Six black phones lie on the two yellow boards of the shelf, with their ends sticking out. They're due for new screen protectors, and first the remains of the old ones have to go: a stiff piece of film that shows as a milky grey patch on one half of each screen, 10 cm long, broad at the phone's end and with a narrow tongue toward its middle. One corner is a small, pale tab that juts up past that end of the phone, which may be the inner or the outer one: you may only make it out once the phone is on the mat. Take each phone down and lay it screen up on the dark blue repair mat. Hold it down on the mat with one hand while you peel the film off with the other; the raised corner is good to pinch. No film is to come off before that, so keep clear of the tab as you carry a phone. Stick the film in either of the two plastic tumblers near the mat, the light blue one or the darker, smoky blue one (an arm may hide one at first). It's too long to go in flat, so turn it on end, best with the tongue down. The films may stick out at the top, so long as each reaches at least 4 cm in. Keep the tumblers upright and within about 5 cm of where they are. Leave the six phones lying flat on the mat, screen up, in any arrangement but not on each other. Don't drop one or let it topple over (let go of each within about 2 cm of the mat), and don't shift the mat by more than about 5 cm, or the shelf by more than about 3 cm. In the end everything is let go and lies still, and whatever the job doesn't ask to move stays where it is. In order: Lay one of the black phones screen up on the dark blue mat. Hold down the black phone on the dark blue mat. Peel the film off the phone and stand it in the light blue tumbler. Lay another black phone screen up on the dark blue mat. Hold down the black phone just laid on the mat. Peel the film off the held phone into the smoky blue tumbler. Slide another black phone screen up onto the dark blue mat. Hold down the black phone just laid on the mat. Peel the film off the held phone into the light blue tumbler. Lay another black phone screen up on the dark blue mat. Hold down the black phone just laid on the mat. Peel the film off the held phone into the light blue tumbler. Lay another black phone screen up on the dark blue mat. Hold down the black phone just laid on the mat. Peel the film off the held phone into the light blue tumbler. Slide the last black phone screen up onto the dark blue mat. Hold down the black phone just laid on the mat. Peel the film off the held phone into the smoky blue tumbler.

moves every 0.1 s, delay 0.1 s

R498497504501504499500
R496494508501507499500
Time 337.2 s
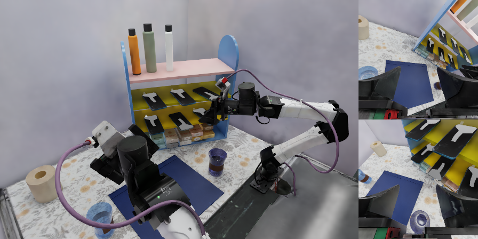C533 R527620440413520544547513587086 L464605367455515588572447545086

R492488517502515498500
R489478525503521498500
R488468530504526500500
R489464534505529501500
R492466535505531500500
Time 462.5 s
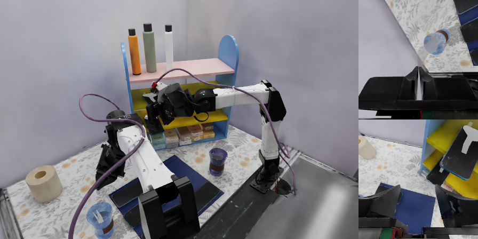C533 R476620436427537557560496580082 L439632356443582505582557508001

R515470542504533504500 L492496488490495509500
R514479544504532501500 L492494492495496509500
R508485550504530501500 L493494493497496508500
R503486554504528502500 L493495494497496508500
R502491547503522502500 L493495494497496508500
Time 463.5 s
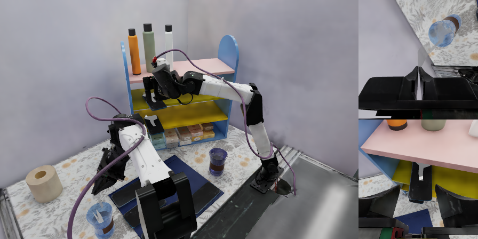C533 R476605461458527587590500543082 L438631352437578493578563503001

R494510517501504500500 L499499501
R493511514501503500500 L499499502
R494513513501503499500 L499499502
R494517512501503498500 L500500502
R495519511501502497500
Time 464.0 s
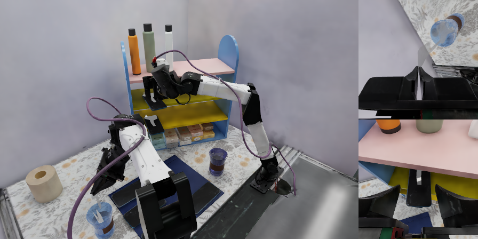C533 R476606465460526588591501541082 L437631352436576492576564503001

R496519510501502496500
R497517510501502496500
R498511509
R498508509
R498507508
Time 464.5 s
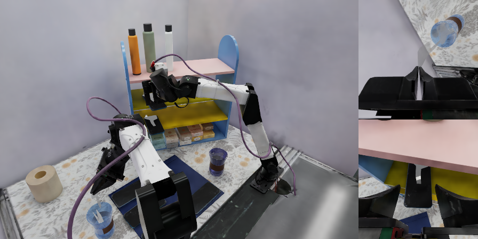C533 R476611466461527588591497541082 L437631352436576493576565503001

R498504508
R498504508
R498504508
R498504507
R498505505
R497504502
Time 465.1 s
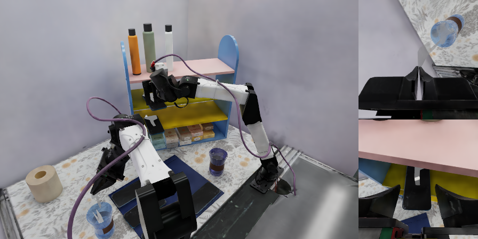C533 R476611467462527589592497540082 L437631352436576493576565503001

R498503501
hold
R501497500
R502495500
R502495500
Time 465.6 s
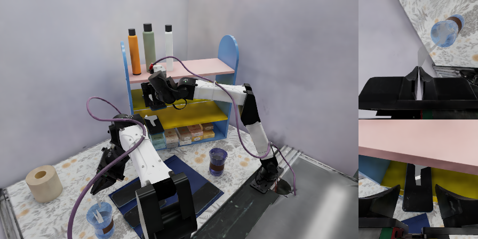C533 R475613468463528589592496540082 L437631352436576493576565503001

R501496500
R501495500
R501496500
R501496500
R501496500
R501496500
R501496500
R501497500
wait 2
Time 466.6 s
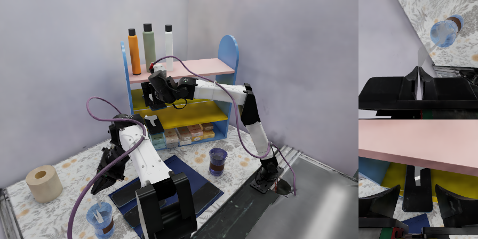C533 R475613468463527589592496539082 L437631352436576493576564503001

hold
R500505502499501500500
R499511504
R499517504
R499524503
R500528502
R501523500
R502512500
R503512500
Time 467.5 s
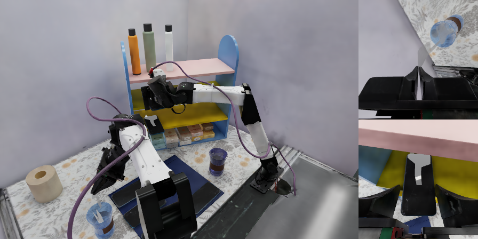C533 R474618469463526589592497539082 L437631352436576493576564503001

R503512500498500498473
R504511499498500497473
R504508499498500497475
R504505499498500497476
R504495498498500497476 L499506499
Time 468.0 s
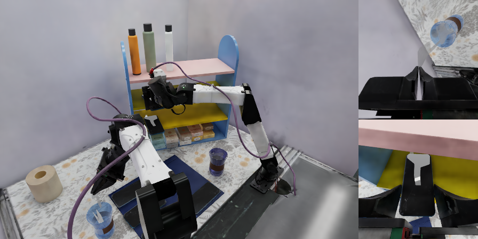C533 R474618469463526589592498538074 L437631352436576493576564503001

R504486497498500497490 L497512499
R506477490 L497524499
R506473483 L496531501
R510483471498498499490 L496535503503499501500
R513492461499496499490 L496533506504499501500
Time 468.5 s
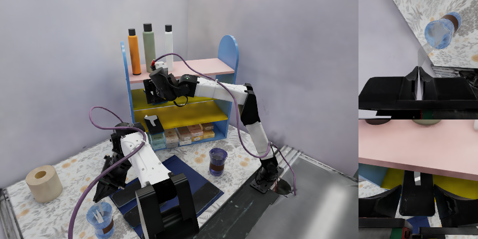C533 R477609467464527589592497538074 L438639351437577491578563500001

R512500463499496498490 L495523508505499502500
R518496461500495500490 L495519508505499502500
R523486462500495504490 L495517507505499502500
R525484462500495505490 L495518505505499502500
R524486461500491507490 L496516504504499502500
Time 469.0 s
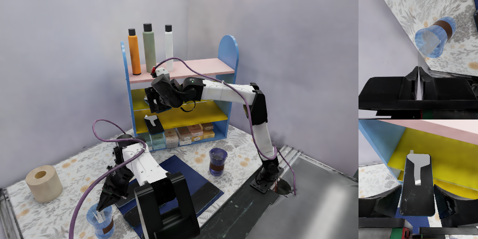C533 R481612453458532585588491547074 L438650351437577491578563500001

R522492460500486507490 L496513505504499502500
R517498470500488506490 L496507505504499502500
R510500474500483507490 L496504504504499502526
R503501475499478508490 L496501503503499501526
R503512474499473506490 L500494502504498499521
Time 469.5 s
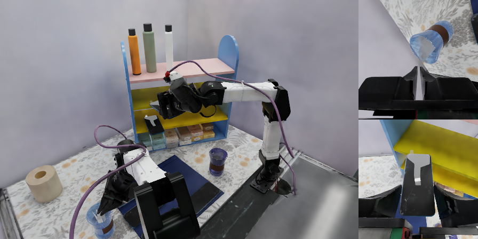C533 R492615441445531577580492560074 L438654352437577492577564502025

R501510472499470506490 L504487502505497497500
R497507473499468508490 L511475505509495492500
R494508475499467508490 L517464507512492488500
R493511477499466508490 L521468511515490484500
R492512480499467508490 L525481512515489480500
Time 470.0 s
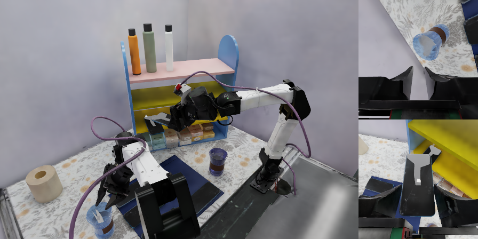C533 R497624435425534557559493581074 L440647355441581498580559509026

R491513480499466508490 L526501514513488476500
R490512478499465509490 L524512518513488475500
R490512478499464509490 L521519523514487474500
R490511478499464510490 L519520527516487475500
R490511478499463510490 L517518531518487476500
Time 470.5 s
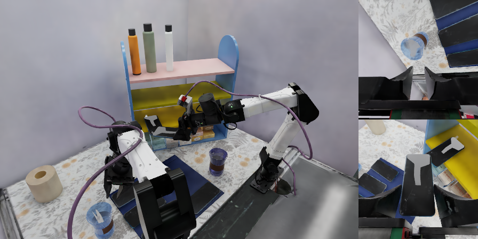C533 R499639434412538526527497596074 L448648361465593508591532528026

R490511478499463511490 L516517535519487476500
R489512479500462512490 L514516539520486477500
R489516479500462511490 L513516541521486477500
R488523481500461510490 L513517542521487477500
R490526481500461509490 L514518541521487477500
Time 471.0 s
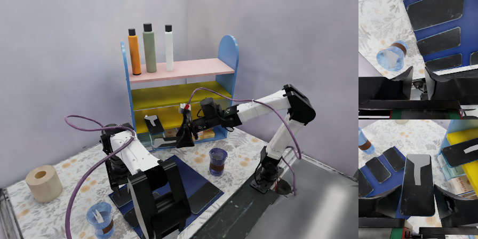C533 R499649433407537498498501600074 L453654370486597521590504542026

R492527482500461510490 L515520540520487476500
R494527482500461510490 L514520541520487476500
R496530482501461511490 L513518542520488476500
R497530483501463510490 L512516541520488477500
R497516484501470511490 L508510534517491482500
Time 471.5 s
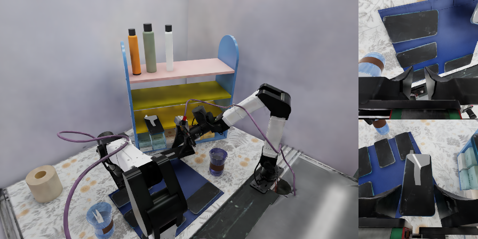C533 R497667433414537465465506593074 L459662381505592539581473552026

R495507486501474512490 L507508532516491483500
R494500488501478513490 L505506531516492484500
R493502490500480512490 L505507529515492484500
R496501491499484510490 L503505523511494487500
R497501490499486509490 L502503522511494488500
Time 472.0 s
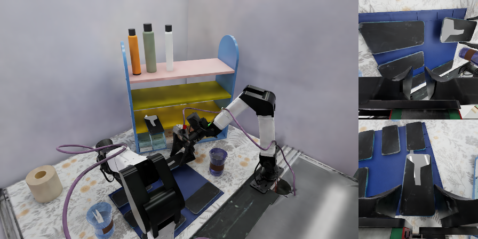C533 R497676432421535449447505585074 L463667389516584552569453554026

R497498490499487509490 L501502521510495489500
R496499491499488509490 L502504519510495489500
R497500492498489507490 L502505517509495489500
R497499492498490507490 L501503516508496490500
R497498493497490507490 L500502515508496491500
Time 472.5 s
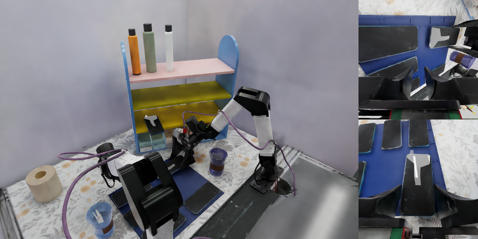C533 R497681431424534445442503581074 L466669394521577560561441553026

R497498493497490507490 L499502516508496491500
R498498493497490507490 L500502513507497492500
R498495492497491507490 L499501511506498493500
R498492492497491507490 L498499508505498495500
R498490492497491507490 L498499506504499496500
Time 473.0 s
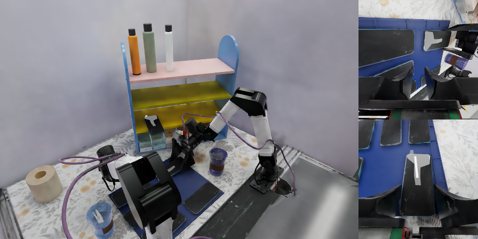C533 R496683431425534443441503580074 L466670397523573564557436552026

R498491492497492506490 L498500505503499496500
R498491492497492506490 L498499505503499496500
R499492492497492505490 L498500504502499497500
R499492492497493505490 L498500502
R501493493497494504490
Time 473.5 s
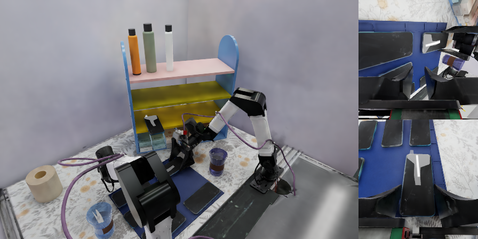C533 R496683431426532441438501579074 L466670398524571566554433551026

R502495494498495503490
R502497496498497501490
R501499498
hold
hold
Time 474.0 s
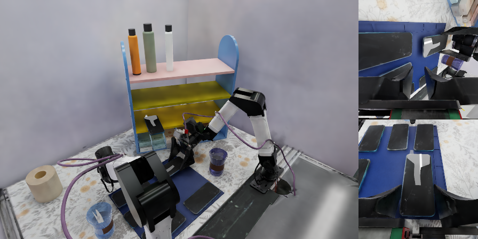C533 R496681429428527437434501575074 L466670398525570567554433551026

hold
hold
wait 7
R500506501
R500511501
R500515501
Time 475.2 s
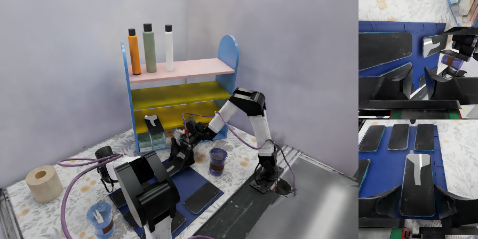C533 R496681429428528436434502575074 L466670398525570567554433551026

R499515501
R498511501
R498509501502501503490
R500508501501501502514
R502508500
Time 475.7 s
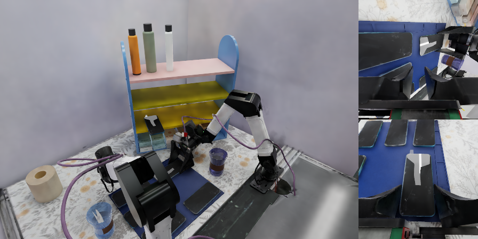C533 R495686430428527436434501575074 L466670398525570567554433551026

R503505499500501499511
R505504498
R505496498500501497500
R505487498500501496500
R501481494505501491489 L504506503
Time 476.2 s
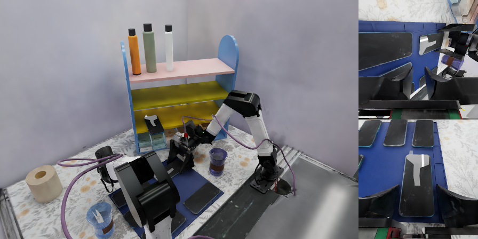C533 R495685430428527436434501575085 L466670398525570567553433551026

R495476491510501488489 L509512507
R490482488515501485476 L514519511
R493496484515501483483 L516523513
R501512485513502481489 L516522514
R508519492510503483500 L509514513503500501500
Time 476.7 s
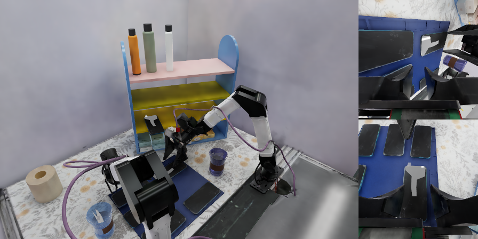C533 R489676427431539439433497574058 L469675399526572565553433553026

R507517495510503484487 L506510513504500502500
R504513496510503487487 L505507512504500502500
R500510494510502488490 L507508510503500502500
R501512494510501489500 L509509509
R503514495509501489500 L507508508
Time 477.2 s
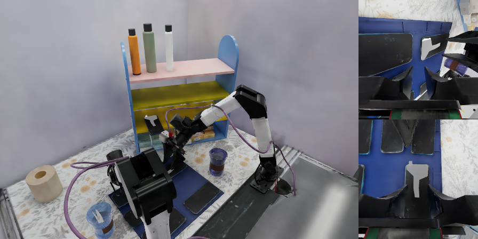C533 R487677424437554445434499575045 L472679402525571566553433552026

R504516496508501489494 L507508508
R504516496508501489494 L507508508
R504515496507501490500 L507507507
R505513497506501492500 L506505505
R506512499505501494500 L504503504
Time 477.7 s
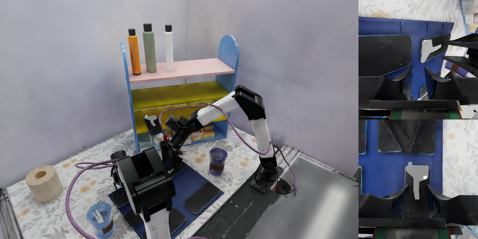C533 R486678423440561448434499575039 L473681404525571566553433552026

R507511500504501495500 L503502503
R506510499503500496500 L503502503
R505509499503500496500 L504502502
R504508498502500497500 L503502502
R503507499 L502501501
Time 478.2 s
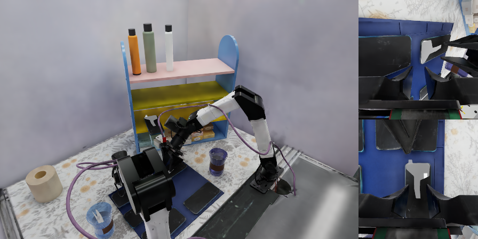C533 R487679423442565450435500576039 L474682405525571566553433552026

R502504500
R501502500
R501502500
R502501499
R502501499
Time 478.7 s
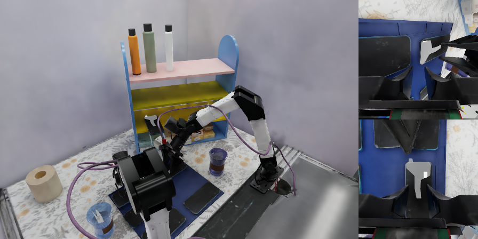C533 R488680423443566451435500576039 L474682405524570567554433551026

hold
hold
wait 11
R497503498
R495508497500499501500
R496513497 L504502504
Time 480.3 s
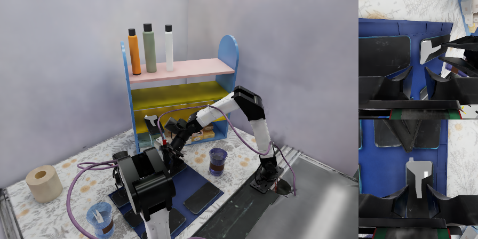C533 R488681422443566451435500576039 L474682405524570567554433551026

R497517497 L508505508499500501500
R501520498500499498500 L509506510
R503518499500500497500 L507507511
R507521500501501494500 L502506510501498501494
R512526501502501491500 L499504510502498501494
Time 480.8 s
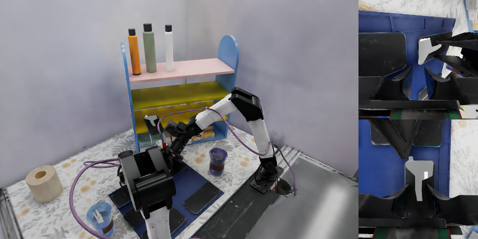C533 R488685422443566451434500575039 L478684406526572565555434552025

R516530501502502489500 L499503509502498501500
R519534502502502487500 L499503508
R522537502502502486500 L499503507
R524539502502502484500 L498503506
R526541502502503483500 L498503505
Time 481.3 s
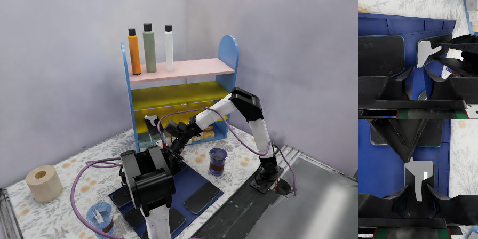C533 R488685422443566451434499575039 L479685408525572565554434552020

R528543502502503482500 L498503504
R529545502502503482500 L498503504
R531548502502503481500 L498502504
R532549502503503480500 L498502505
R532548502503503480500 L499502504
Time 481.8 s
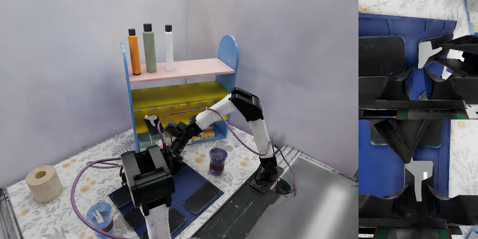C533 R488685422443566451434499575039 L479686408524572565554434552020

R532548502502503480500 L499502504
R532548502502503480500 L498501503
R532548502502503480500 L498501502
R532548502503503480500
R532548502503503480500
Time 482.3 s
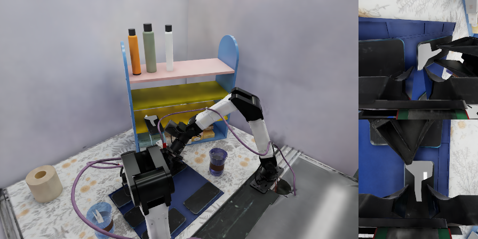C533 R488685422443566451434499575039 L478686409524571567554433551020

R532548502502503480500
R532548502502503480500
R532548502502503480500 L499501499500500500489
R532548502502503480500 L499502498500500500489
R532548502502503480500 L499502498500500500484
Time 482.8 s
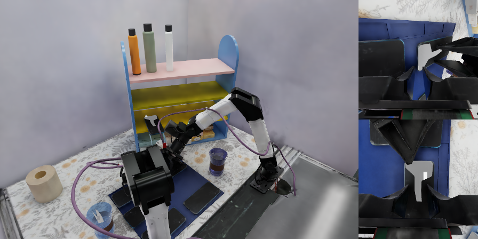C533 R488685422443566451434499575039 L478687409524571566554434552013

R532548502502503480500 L499500499500500500491
R532548502502503480500 L499501498
R532548502502503480500 L499501498
R532548502502503480500 L499501498
R532548502502503480500 L500498499
R532548502502503480500 L500495499
R532548502502503480500 L501490500
R532548502502503480500 L501486501
R532548502502503480500 L502480501
R532548502502503480500 L502474502
